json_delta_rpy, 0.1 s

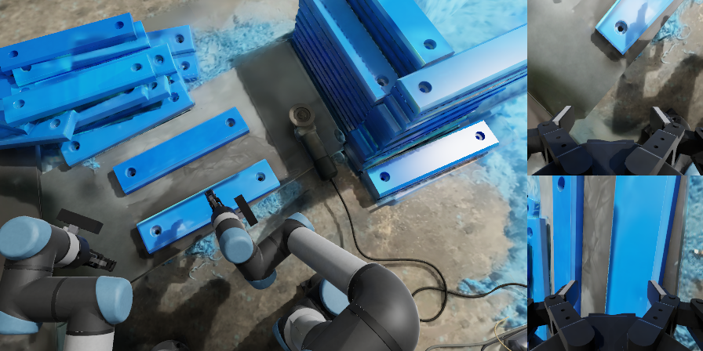R 382 -48 131, 64 4 -77, -76 -16 -63, 78. L 318 279 306, -2 1 -100, -67 -74 1, 85. Camera 66 -71 1209, 30 -13 -94, -39 -92 0

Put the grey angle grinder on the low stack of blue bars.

{"right": {"position": {"x": 4.8, "y": -22.0, "z": 4.7}, "rotation": {"roll": -1.5, "pitch": 2.3, "yaw": 4.5}}}
